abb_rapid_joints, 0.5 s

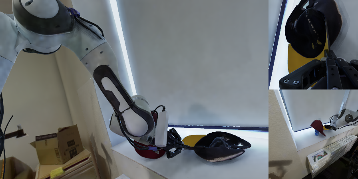R joints -25 29 7 -125 -139 148 35, 594 -232 66, 59 -54 -60, -72 -1 -69, 1. Camera 40 -469 362, 79 61 1, 59 -76 -26
MoveAbsJ [-25.0,29.3,7.2,-125.1,-138.6,147.9,35.2], vmax, fine, tool0;
g_MoveTo 0.9;

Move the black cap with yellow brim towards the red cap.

MoveAbsJ [-26.0,29.4,7.6,-125.0,-141.5,150.3,38.1], vmax, fine, tool0;
g_MoveTo 0.4;
